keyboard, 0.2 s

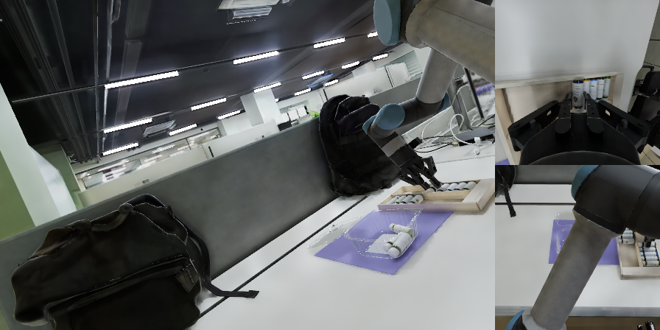R 533 343 890, 22 90 -38, 50 -44 -75, 21. Camera 381, -2 5 100, 93 37 0

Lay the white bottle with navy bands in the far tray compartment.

> r1 z15
